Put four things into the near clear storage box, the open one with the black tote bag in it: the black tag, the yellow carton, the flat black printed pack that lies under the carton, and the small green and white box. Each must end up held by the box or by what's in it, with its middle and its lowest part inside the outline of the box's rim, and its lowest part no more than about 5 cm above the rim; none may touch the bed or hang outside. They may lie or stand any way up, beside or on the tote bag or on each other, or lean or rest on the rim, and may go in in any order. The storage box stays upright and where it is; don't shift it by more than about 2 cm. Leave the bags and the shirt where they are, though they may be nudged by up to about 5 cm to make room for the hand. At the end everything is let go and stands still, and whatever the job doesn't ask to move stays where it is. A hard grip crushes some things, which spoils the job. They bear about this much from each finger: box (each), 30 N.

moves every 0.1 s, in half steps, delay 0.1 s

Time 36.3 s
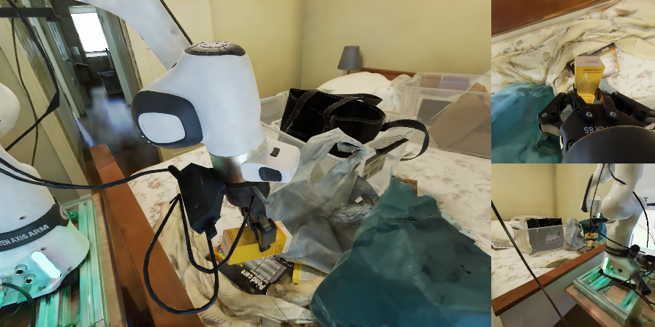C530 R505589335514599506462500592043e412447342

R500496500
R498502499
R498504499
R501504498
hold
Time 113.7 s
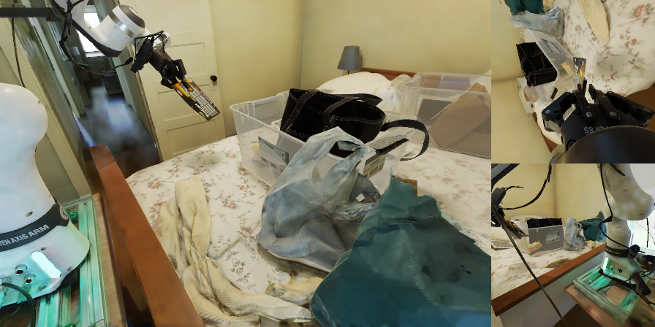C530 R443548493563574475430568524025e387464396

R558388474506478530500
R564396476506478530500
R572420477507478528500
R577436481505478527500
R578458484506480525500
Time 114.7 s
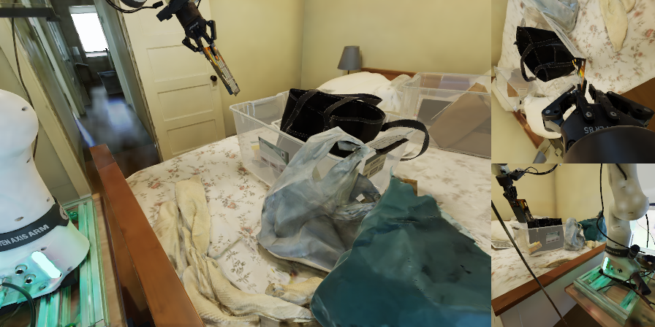C530 R473521481545588487413547512025e398453379

R589494496509484516500
R592496499509484516500
R595496502509484516500
R596498505507484515500
R599502508508484513500
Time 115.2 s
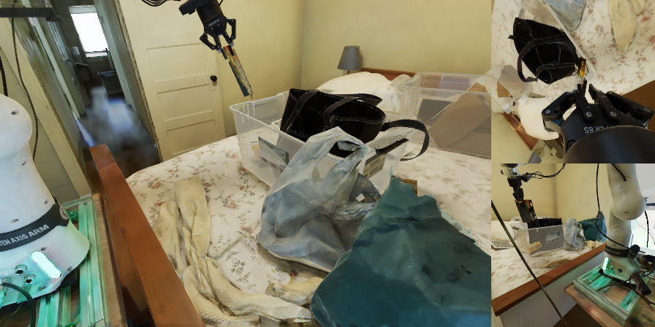C530 R490521475537593491408537507025e404454378

R602506511510484514500
R599520514510484514500
R598532518510482514500
R586550527509484512500
R577564534507484511500
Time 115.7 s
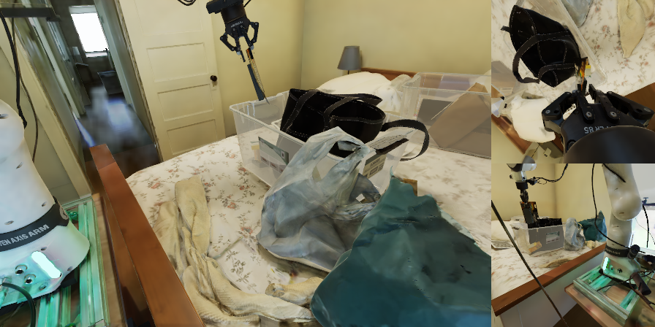C530 R506525471529596495404529502025e412458381

R562576541507486509500
R551582546507488509500
R544586548508488507500
R541584547508488507500
R541584547508488507500
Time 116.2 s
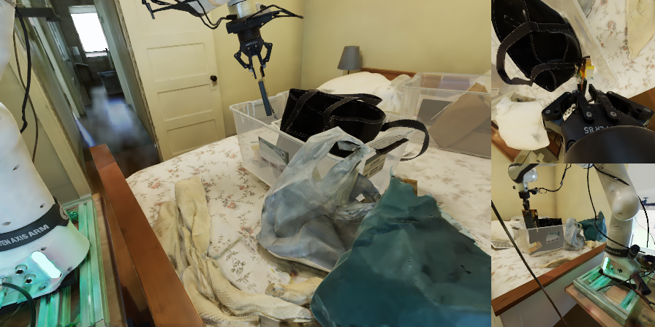C530 R513540473524597495403524498025e419464386

R541582545508488507500
R544582543510488508500
R544584543510488508500
R545584542510488508500
R545586542508490507500
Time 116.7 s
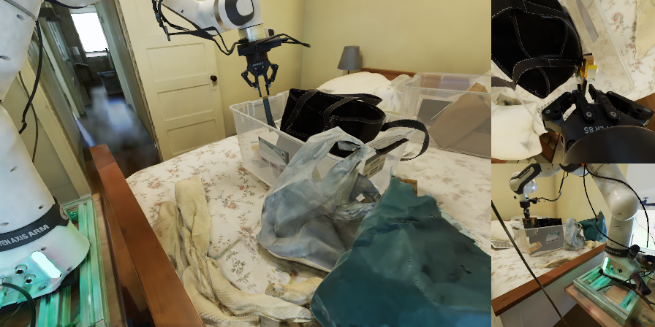C530 R517556476519598496402519494025e425472391

R543586541508490507500
R541588540510490508500
R539590540509492510500
R536590534509494510500
R535584532509494510500
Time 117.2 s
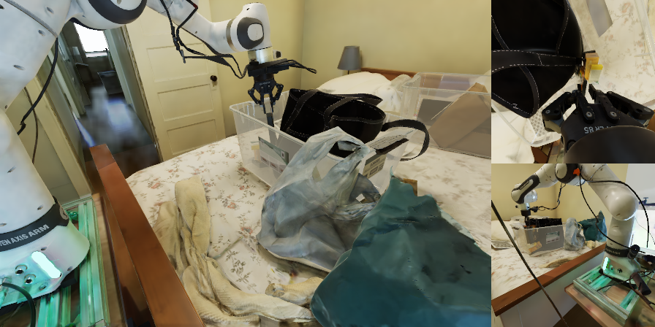C530 R521573478513599496401513492025e432483395

R533576527507494509500
R530564524507494509500
R526540522508494507500
R521530518506496506500
R517524517506496506500
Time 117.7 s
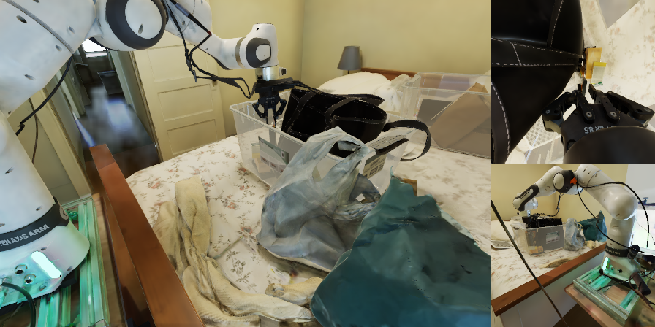C530 R524587480508600497401508492025e438494397

R514524514504496506500
R512524513504494506500
R510524512505494504500
R510522512507494505500
R509522512506496506500
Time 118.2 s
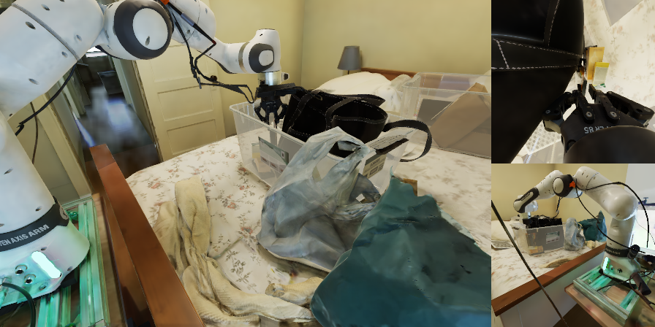C530 R525591480506600497401506492025e439498398

R510520512506496506500
R510516512507496505500
R509512512505496504525
R509506512505496504525
R506504513505496504523
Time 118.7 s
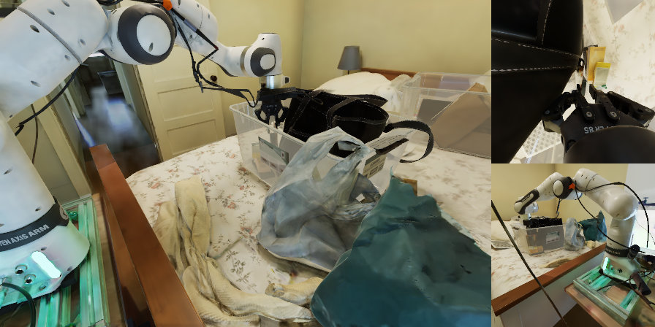C530 R525594480505600497400504492036e440500398

R506502513505496504514
R504504512506494502505
R505504508506496502500
R504506506
R505504504
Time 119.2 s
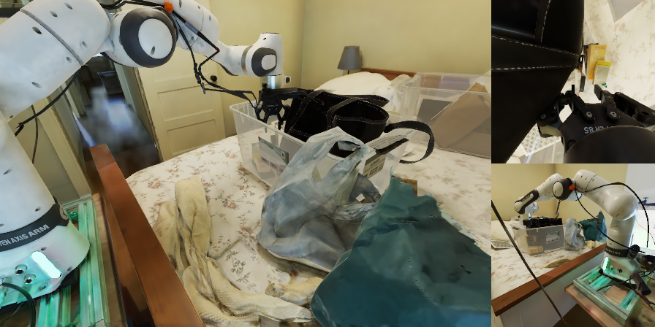C530 R526594481503600499401503490050e441502398

R504502501
hold
hold
hold
hold
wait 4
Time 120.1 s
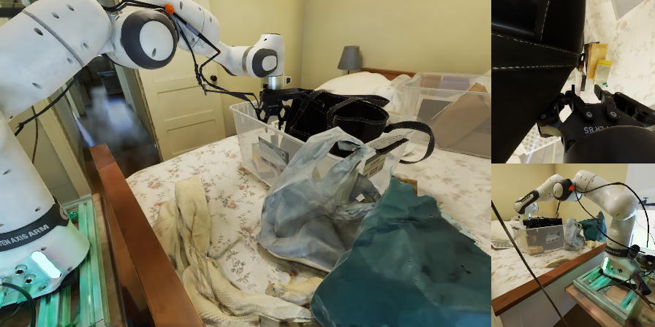C530 R526594481503600500401503490050e441502398

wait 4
R495456496
R492412493
R477374481
R457350467
R433346450494500504500
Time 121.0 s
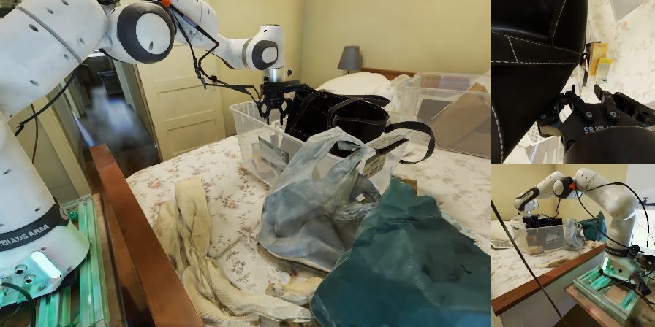C530 R528585482506600502401506490050e440497396

R417350440494500506500
R407358434492498505537
R401364432492498505537
R399368432492500505534
R400370434492500504525
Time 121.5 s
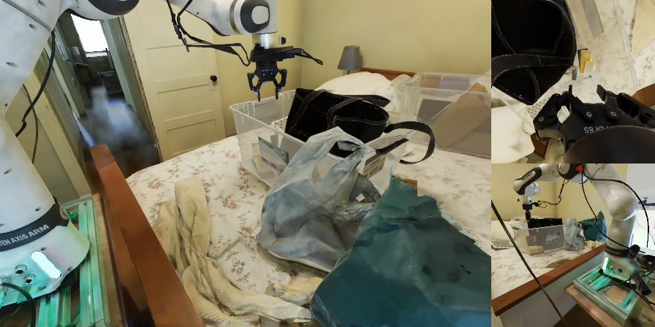C530 R518555475505600502401505490071e431475388

R421408448492500504516
R443446463493500502507
R463482474493502502500
R475502482493502502500
R483506489493502502500
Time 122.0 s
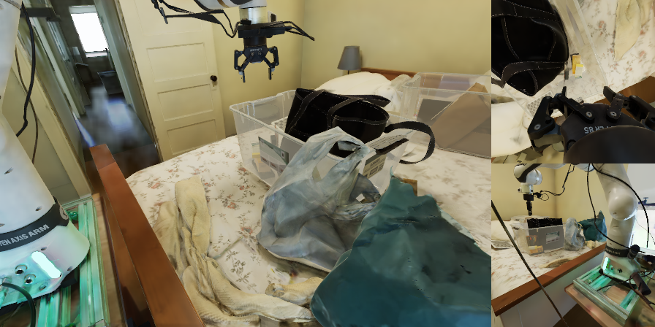C530 R510544469504600502401504489087e424464382

R485500495
R488494498
R490490498
R492490497
R497492497
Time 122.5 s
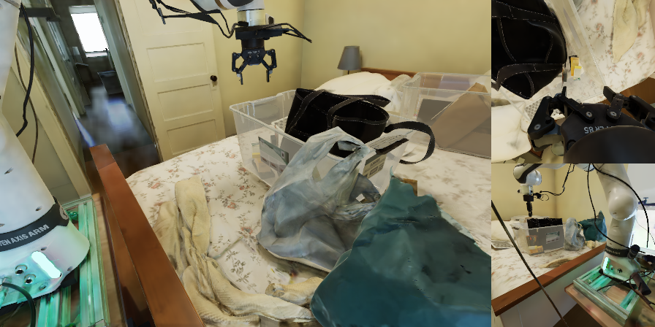C530 R508545469504600499401504490087e424464382

R501496498
hold
R503502499
R504502499
R504502501
R504502501
hold
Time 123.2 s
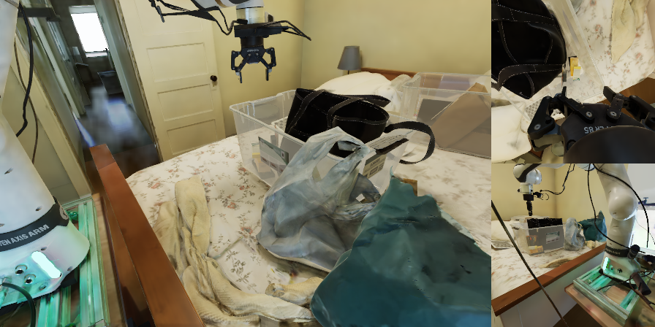C530 R508543468504600499401503490087e423464382

hold
hold
R501502503
hold
hold
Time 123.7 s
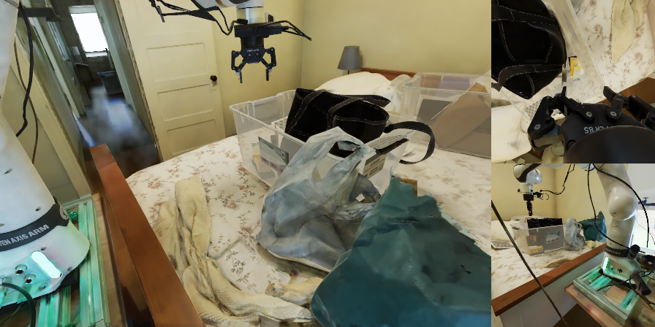C530 R508543468503600499401503490087e423464382

hold
hold
hold
hold
hold
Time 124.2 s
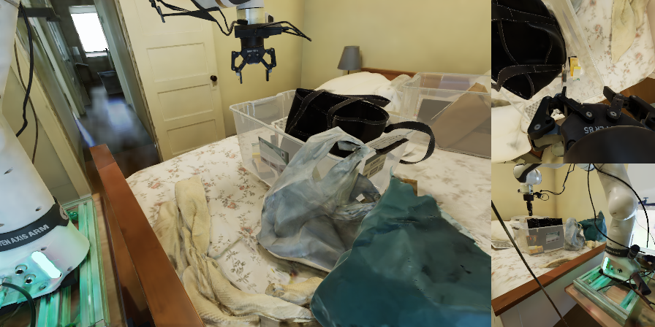C530 R508544468503600499401503490087e423464382

hold
hold
hold
hold
hold
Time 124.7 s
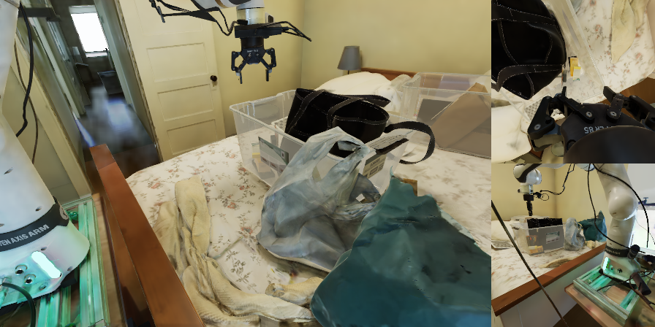C530 R508544468503600499401503490087e423464382

done
